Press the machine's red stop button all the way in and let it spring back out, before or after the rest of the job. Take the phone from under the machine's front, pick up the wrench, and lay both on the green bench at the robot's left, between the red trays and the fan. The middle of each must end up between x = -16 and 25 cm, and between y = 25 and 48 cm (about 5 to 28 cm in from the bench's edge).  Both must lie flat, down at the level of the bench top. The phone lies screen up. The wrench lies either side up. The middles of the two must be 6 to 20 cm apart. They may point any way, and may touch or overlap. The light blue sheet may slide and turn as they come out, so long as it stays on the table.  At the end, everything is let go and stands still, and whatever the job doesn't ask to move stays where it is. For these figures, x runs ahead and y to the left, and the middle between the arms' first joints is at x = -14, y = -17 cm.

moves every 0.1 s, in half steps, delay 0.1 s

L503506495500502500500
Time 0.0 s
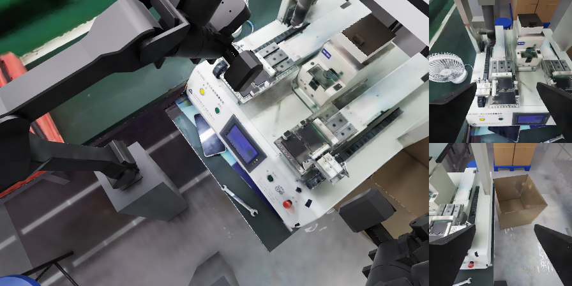C572 R578613250563566542556499417086 L515614337562566544557500418086

L513522477499510502500
L524544454498520503500
L533564429498530503500
L535580407498536503500
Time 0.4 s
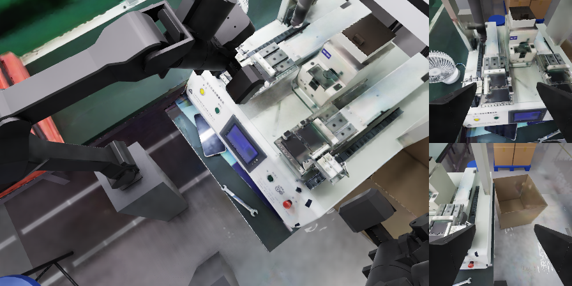C572 R578613250563566542556499417086 L518620330564567537550500413086

L529596388500542504500
L520606373500548504500
L503614366500552504500
L486616363499552506500
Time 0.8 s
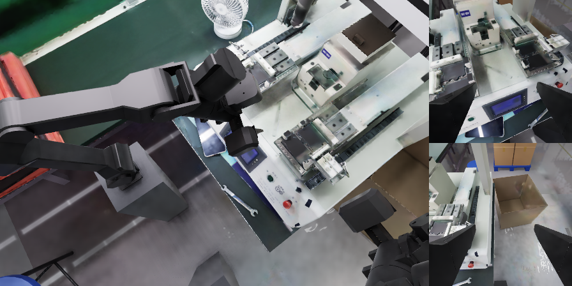C572 R578613250563566542556499417086 L523639307570569516522500402086

L468616367499552506500
L455610377500550504500
L444602392500546504500
L440588411500540504500
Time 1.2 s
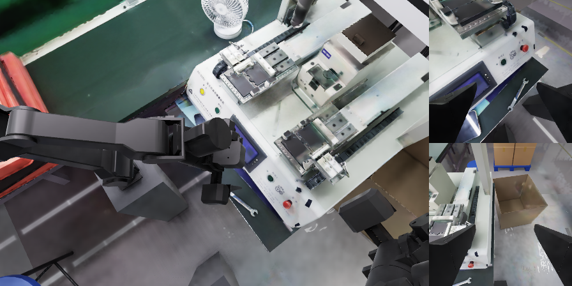C572 R578613250563566542556499417086 L515662282569572490486499401086

L443572431500534504500
L454552451499526502500
L472532472500514500500
L490512490
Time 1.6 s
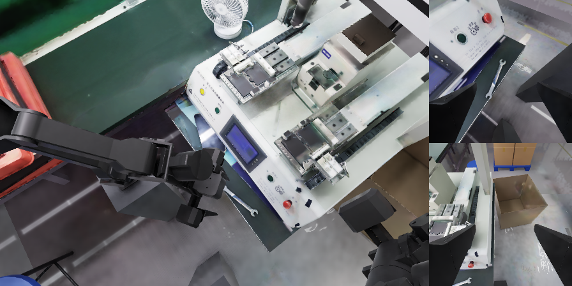C572 R578613250563566542556499417086 L505674269563573475466498406086

hold
hold
hold
hold
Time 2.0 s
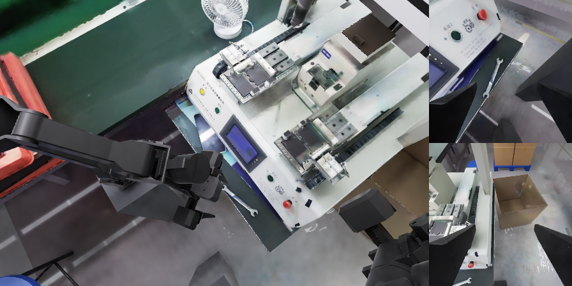C572 R578613250563566542556499417086 L504675269563573475464499407086

L506508501500500500460
L515518502500500500460
L520524502500500500471
L513520501500502500493
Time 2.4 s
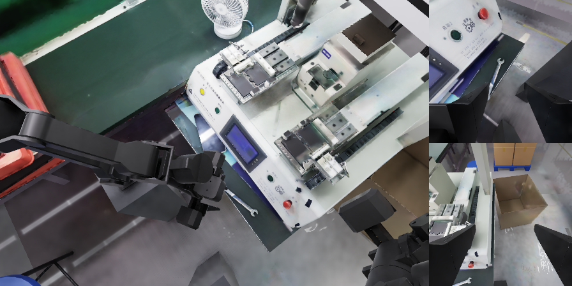C572 R578613250563566542556499417086 L506677269564573475465499406041

L513520501500502500509
L515522502
L518524501
L515518502
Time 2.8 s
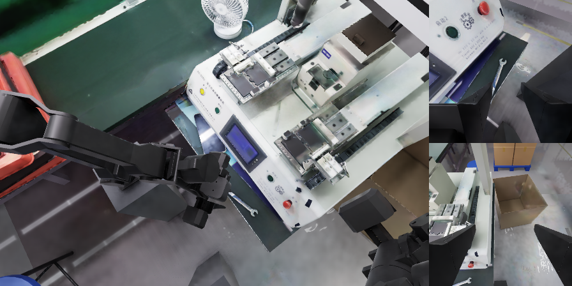C572 R578613250563566542556499417086 L509682269563573475464499407040

L514520503
L515522502
L516520500
L515518502
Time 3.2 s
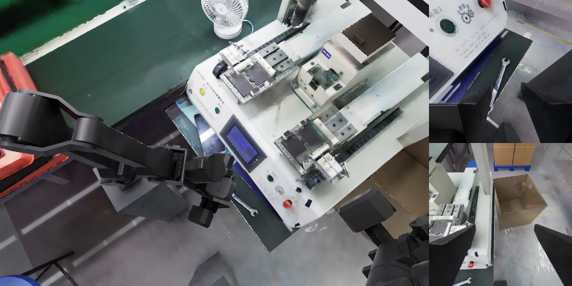C572 R578613250563566542556499417086 L513686270563573475464499407040

L512518502
L512516502
L512514500
L511512501
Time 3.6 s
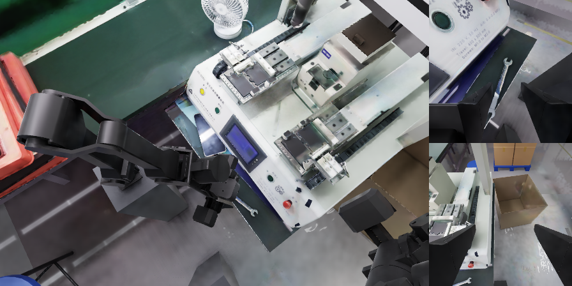C572 R578613250563566542556499417086 L515689270563573475464498407040

L511510501
L509510500
L507508500
L506508501
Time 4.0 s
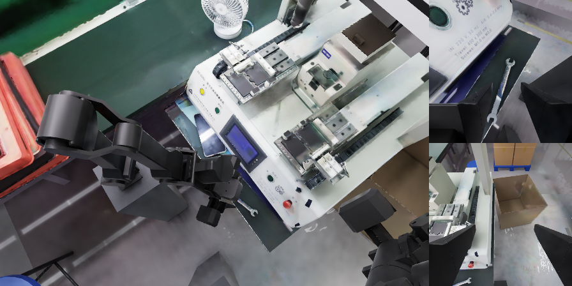C572 R578613250563566542556499417086 L517691270563573475464498407040

L506508501
L504508500
L505508499
L507508500
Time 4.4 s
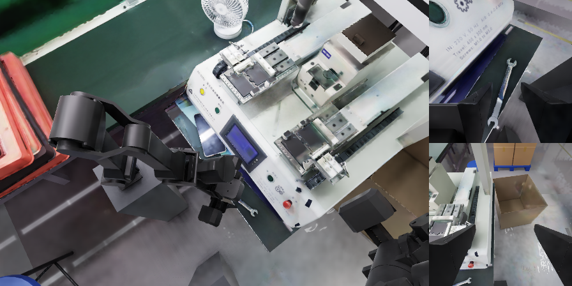C572 R578613250563566542556499417086 L518693270563573475464498407040

L507506500
L506506501
L504508500
L504508500
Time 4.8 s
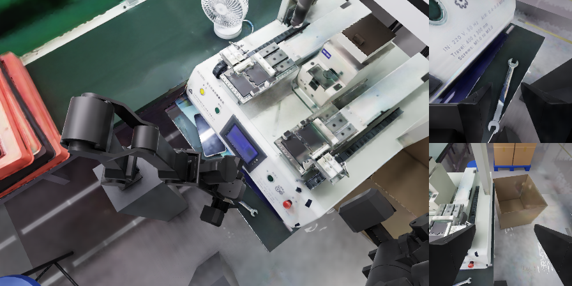C572 R578613250563566542556499417086 L519694270563573475464498407040

L504508500
L506508501
L504506500
hold
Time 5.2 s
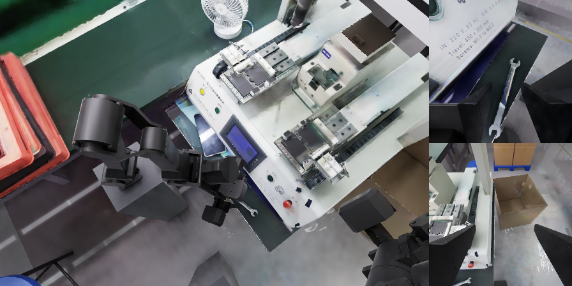C572 R578613250563566542556499417086 L520696271563573475464498407040

hold
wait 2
L500510500
L500522500
L500520500
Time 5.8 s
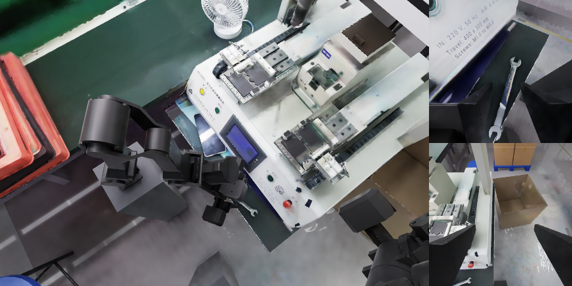C572 R578613250563566542556499417086 L520697271563573474464498407040

L500512500
L500506500500500500460
L500500500500500500460
L498500499500500500474
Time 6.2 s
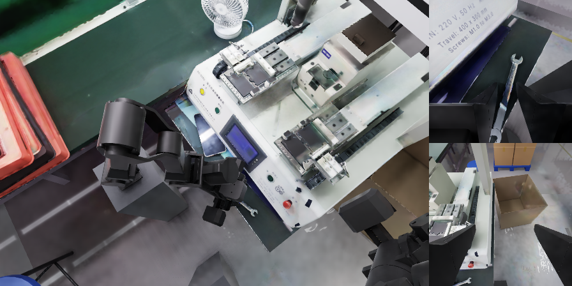C572 R578613250563566542556499417086 L520699271563573474464498407017

L500500500500500500492
L499500502499500502493
L500500500500500500493
L491492504500498500493
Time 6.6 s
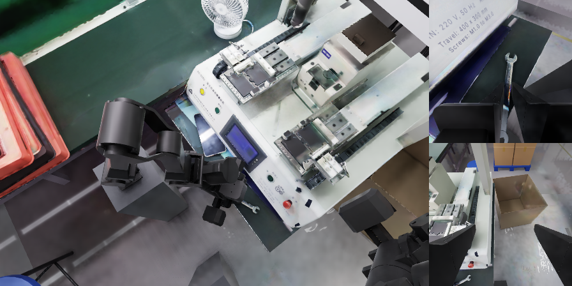C572 R578613250563566542556499417086 L520699271563573474464498407008

L483484509
L483484509501498503493
L481488510
L479490513501496503493
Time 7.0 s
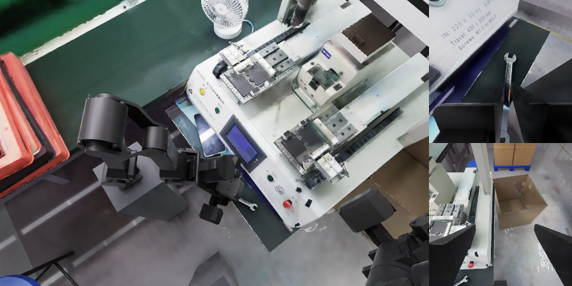C572 R578613250563566542556499417086 L517697272563574475465498406008

L479492513
L480490511501496503493
L479488513501494503493
L480490511501494503493
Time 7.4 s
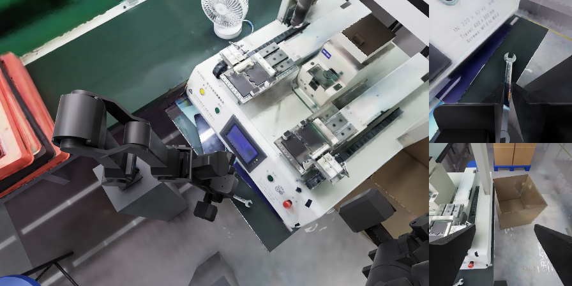C572 R578613250563566542556499417086 L513695274562575477467498405008

L479488513500492500493
L479486513500490500493
L480488511500490500493
L480488511500490500493
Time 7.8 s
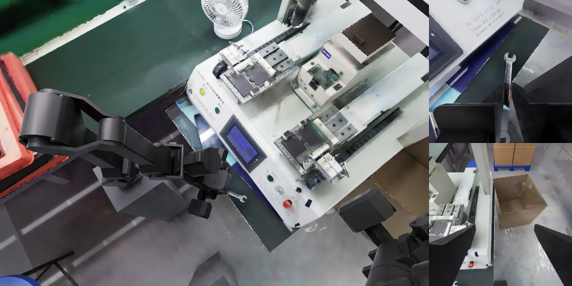C572 R578613250563566542556499417086 L509692277563575481473499404008

L477486512500490500493
L480488511500490500493
L480488511500490500493
L479486513500488500493
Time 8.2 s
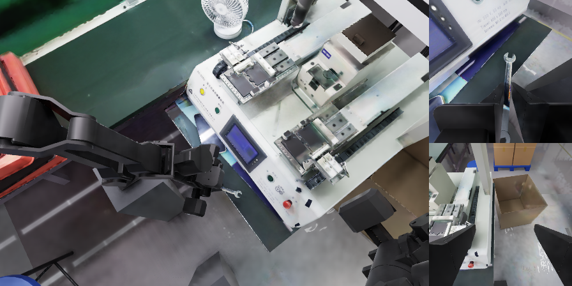C572 R578613250563566542556499417086 L505689279565575486479499402008

L480488511500490500493
L480486511500490500493
L480484511500490500493
L481486510500490500493
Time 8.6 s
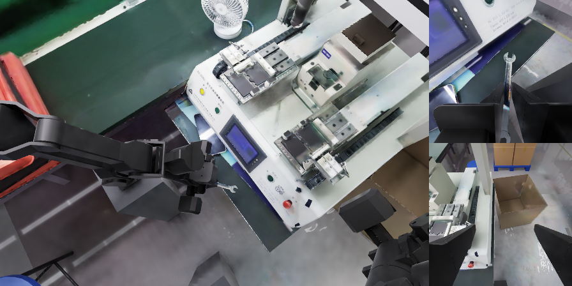C572 R578613250563566542556499417086 L501686281566574490486500401008

L480486511500490500493
L480482511500490500493
L482484511499492502493
L482484511498492499493
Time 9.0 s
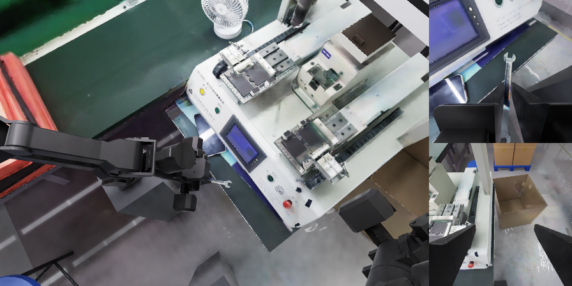C572 R578613250563566542556499417086 L497683283566575495493500400008

L481482512498490499493
L482484511500490500493
L482482511500490500493
L481480510500490500493
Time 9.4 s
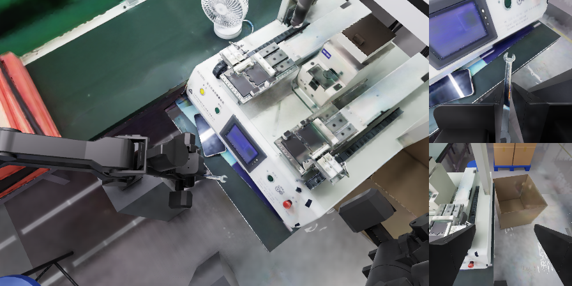C572 R578613250563566542556499417086 L494680285567574499499500400008

L482482511500490500493
L490492506
L496498502
hold
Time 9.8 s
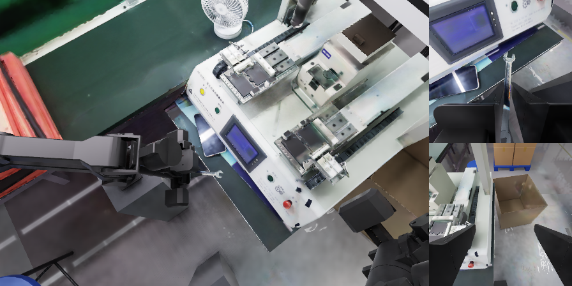C572 R578613250563566542556499417086 L491678287567574503504500400008

hold
hold
L501500503
L502498513500494500493
L503496523500488500493
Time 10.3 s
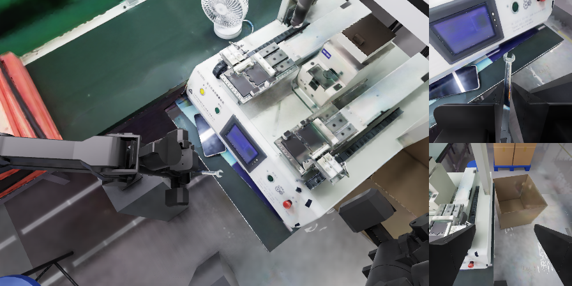C572 R578613250563566542556499417086 L491677287567574503505500400008

L502496536500480500493
L502494549500472500493
L499494562500466500493
L497492570501462498493
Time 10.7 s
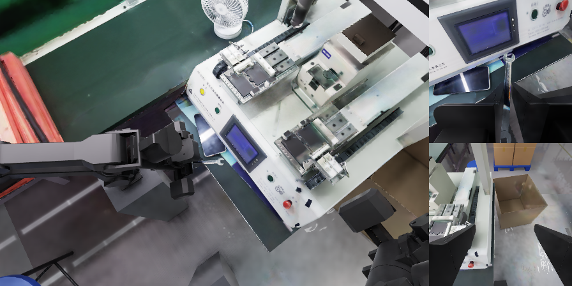C572 R578613250563566542556499417086 L492676296567573515523500403008

L490492577501458498493
L481492586500456500493
L473492593500452500493
L463490597500448500493
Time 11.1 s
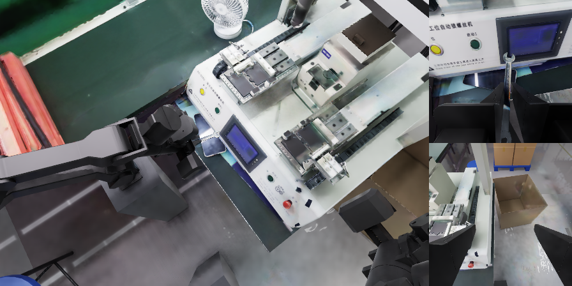C572 R578613250563566542556499417086 L489674311560573533548500412008

L453490595501446498493
L439494594500444500493
L430494591500444500493
L420494588500444500493
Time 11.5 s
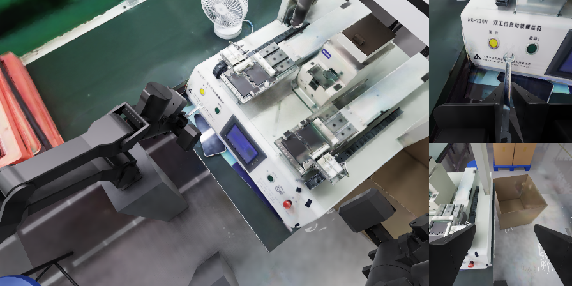C572 R578613250563566542556499417086 L479674328543574552577500436008

L410494580501444498493
L404494572501446498493
L398496562500448500493
L398496550500450500493
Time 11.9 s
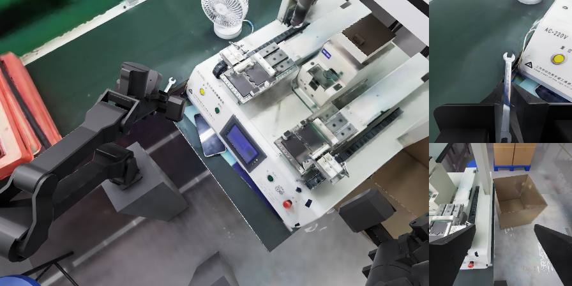C572 R578613250563566542556499417086 L461673343520574564595500470008

L398498538500452500493
L401498529500454500493
L408500519500460500493
L417500512502464501493
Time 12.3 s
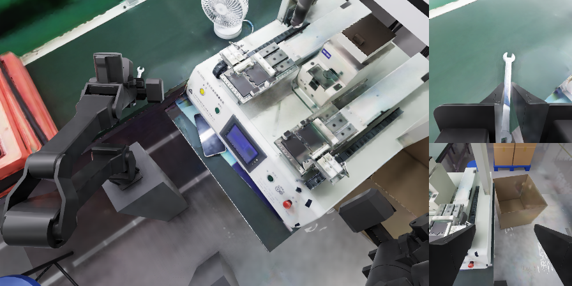C572 R578613250563566542556499417086 L441673350499574567600500502008

L429498508502470501493
L442500504501476498493
L458500501501484498493
L475500500500490500493
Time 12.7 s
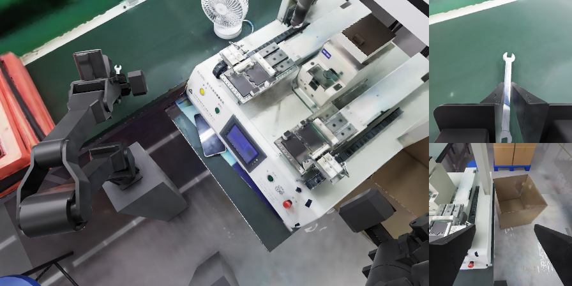C572 R578613250563566542556499417086 L428673351485573566598500522008

L491500500
hold
hold
hold
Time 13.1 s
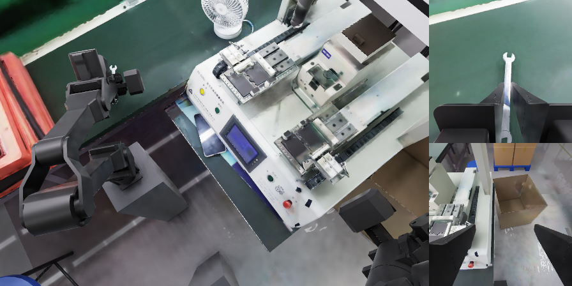C572 R578613250563566542556499417086 L426673351484573566597500524008

hold
L500512500
L500524500
L500526500
L500516500
L500514500
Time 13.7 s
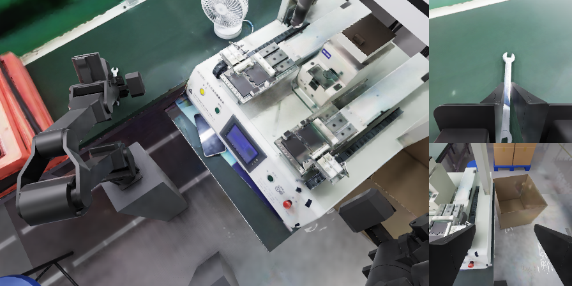C572 R578613250563566542556499417086 L426677351484573566597500524008

L501512498
L500508500
L500504500500500500519
L498502499500500500519
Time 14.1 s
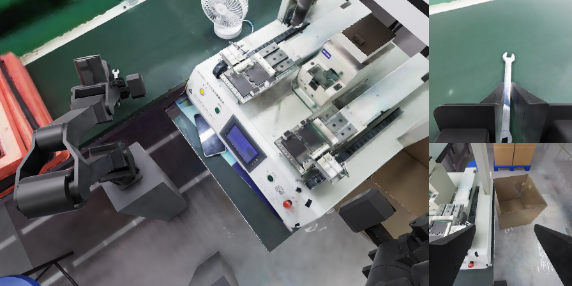C572 R578613250563566542556499417086 L426678352484573566597500524008

L501502498500500500518
hold
hold
hold
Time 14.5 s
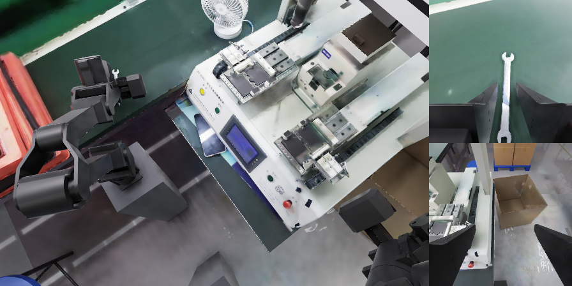C572 R578613250563566542556499417086 L426679351484573566597500524026

hold
hold
L499488497500500500518
L501476494500500500518
L500468496500500500509
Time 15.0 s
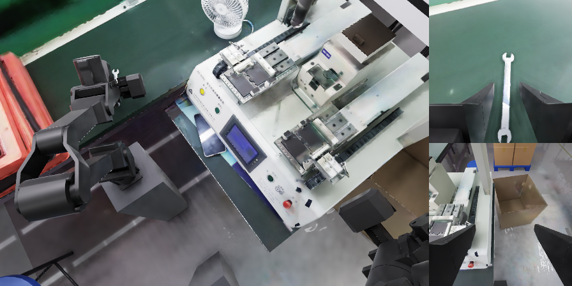C572 R578613250563566542556499417086 L426677351483573566597500524041

L501480498
L501482494
L502476492
L502472488
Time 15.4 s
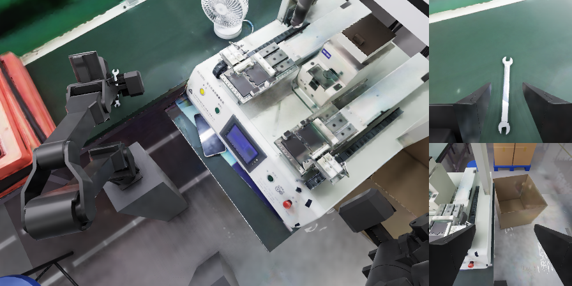C572 R578613250563566542556499417086 L427673350483573566597500524044

L501480494
L502482492
L503476490
L502472488
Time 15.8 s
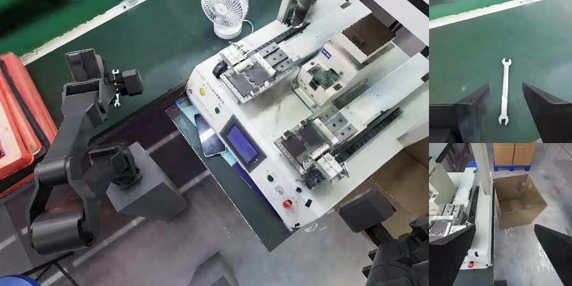C572 R578613250563566542556499417086 L427669348484573566597500524044

L502480492
L499490497
hold
hold
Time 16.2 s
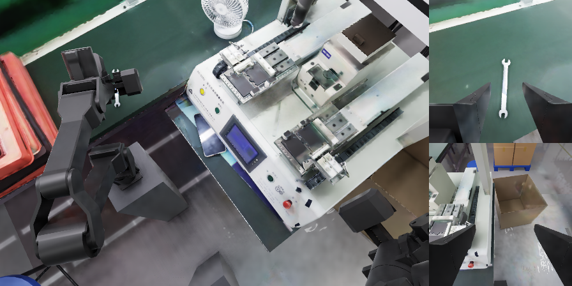C572 R578613250563566542556499417086 L427666347484573566597500524044

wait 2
L503500502
L514504503499506497500
L530508503496510495500
L546514503492514493500
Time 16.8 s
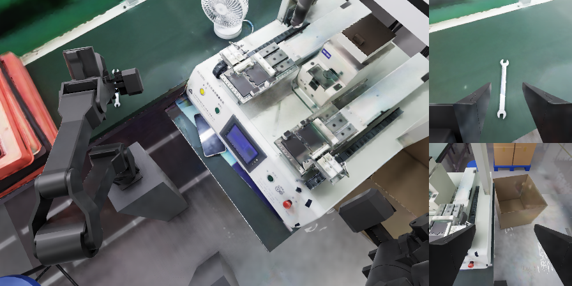C572 R578613250563566542556499417086 L430666347487574566598499521044

L563516503488518493500
L573518500486522492500
L584520495486526492500
L590524487483528493500
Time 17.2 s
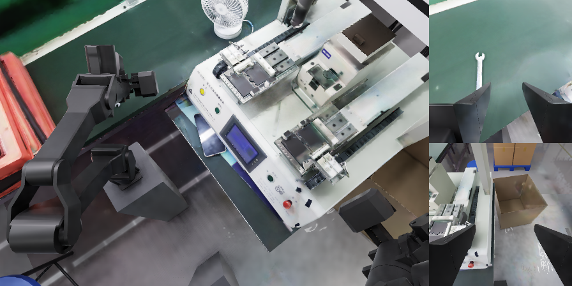C572 R578613250563566542556499417086 L442669347498579561600496509044

L596526477480530495500
L601526468480532495500
L601528456480532498500
L597528447478534501500
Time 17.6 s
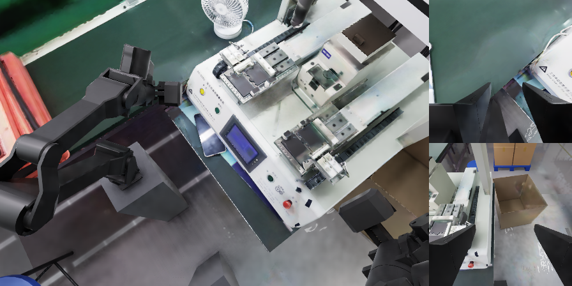C572 R578613250563566542556499417086 L461674342513586549599492488044

L593528438479534504500
L586528430480534507500
L577528422481532510500
L565526418482532511500
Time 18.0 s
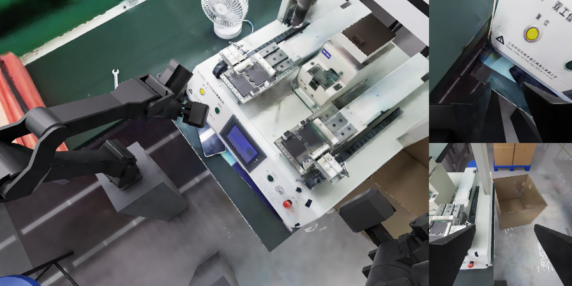C572 R578613250563566542556499417086 L479679329519593532594492466044

L555524416486532513500
L545524417489530512500
L534522420490526513500
L524520426492524514500
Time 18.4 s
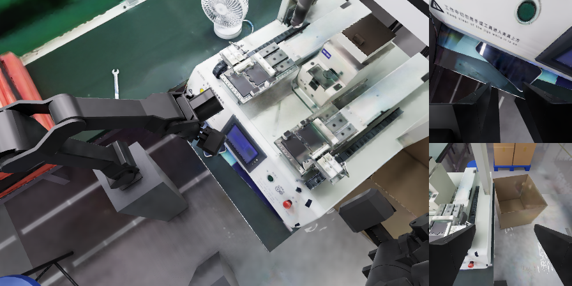C572 R578613250563566542556499417086 L489684313517597519585496447044

L517516434495522513500
L511514444497518510500
L508512454498514508500
L504508468499510506500
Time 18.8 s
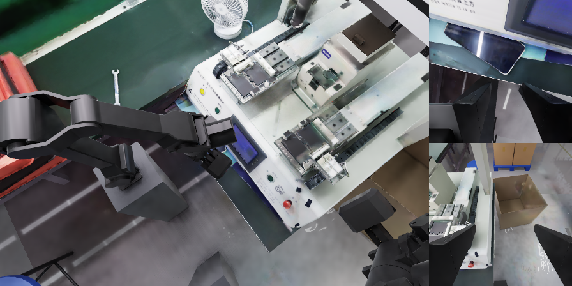C572 R578613250563566542556499417086 L492687301511598514577500436044

L501504482500506504500
L500502493
hold
hold
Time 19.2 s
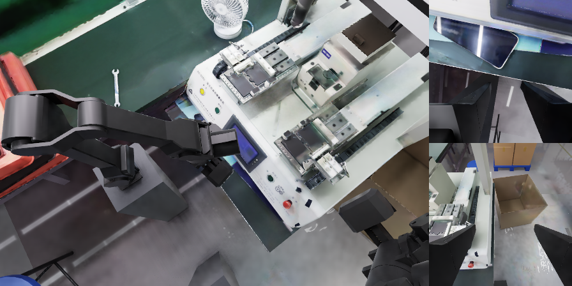C572 R578613250563566542556499417086 L492688298509599513574502433044

hold
hold
L508508502500496500460
L516518504500492500460
L519522506500488500470
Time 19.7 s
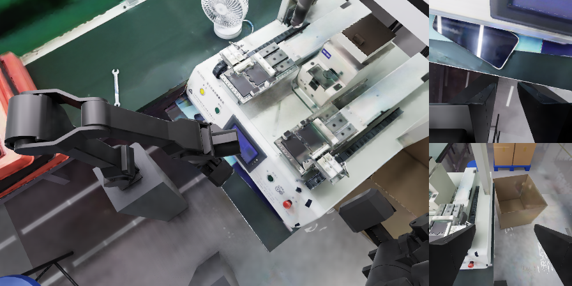C572 R578613250563566542556499417086 L493689298509599514575502434019

L519522504500488500492
L516522504500490500500
L512526507500492500500
L509528508500494500500
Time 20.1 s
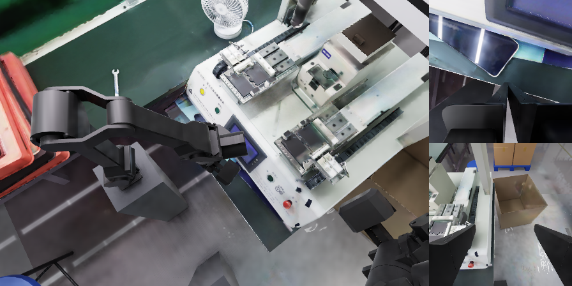C572 R578613250563566542556499417086 L497694299508599515580503440000

L509524505500494500500
L502518504
L500516504
L498512503
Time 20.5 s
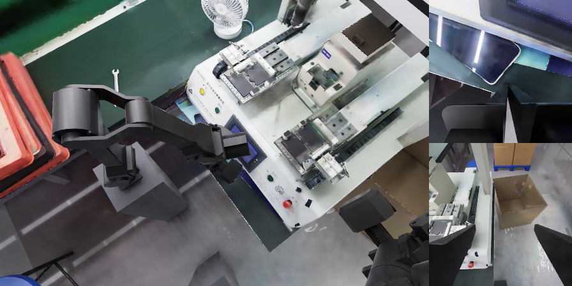C572 R578613250563566542556499417086 L498698300507599515582502443000

L496510502
L494504510
L487502518
L480502519500490500500
